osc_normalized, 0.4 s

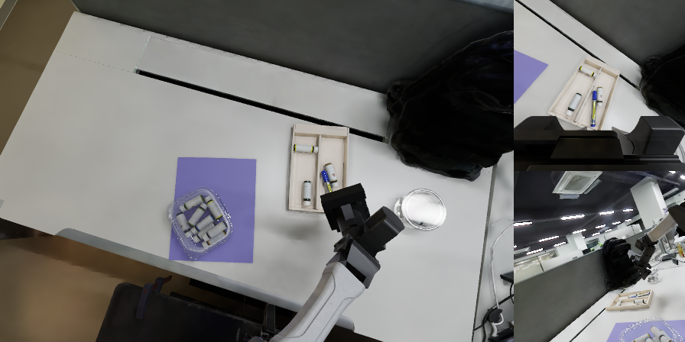R 538 -219 137, 68 21 -70, 53 -80 28, 49. Camera 402 -16 905, 20 7 -98, 30 -95 0

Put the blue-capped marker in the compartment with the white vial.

done
